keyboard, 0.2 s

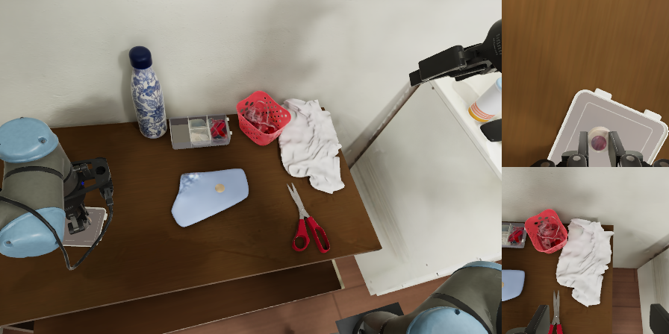R 350 317 394, -13 88 45, 96 0 28, 87. L -280 725 276, 0 100 0, 41 0 -91, 21. Camera 749, 12 84 52, 99 -15 0

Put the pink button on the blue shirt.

L> f1
